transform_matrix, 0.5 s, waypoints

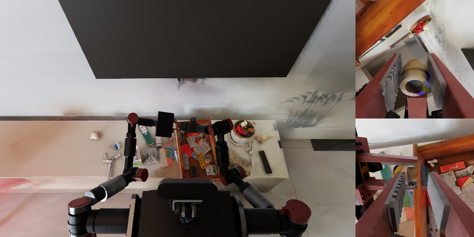R 498 -23 277, 54 33 -77, 8 -94 -34, 21. L 518 2 247, 4 -96 -29, 84 -13 53, 24. Camera -102 19 1236, 57 1 -82, 0 -100 -1
right matrix: 0.835 0.084 0.544 0.498 -0.119 -0.937 0.328 -0.023 0.537 -0.339 -0.772 0.277; gripper: 0.021
left matrix: 0.549 0.835 0.035 0.518 0.258 -0.130 -0.957 0.002 -0.795 0.534 -0.287 0.247; gripper: 0.024

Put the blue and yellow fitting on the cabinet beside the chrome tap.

right matrix: 0.834 0.083 0.545 0.498 -0.121 -0.937 0.328 -0.023 0.538 -0.340 -0.771 0.277; gripper: 0.019
left matrix: 0.275 0.950 0.145 0.507 0.692 -0.091 -0.716 0.228 -0.667 0.298 -0.683 0.159; gripper: 0.013
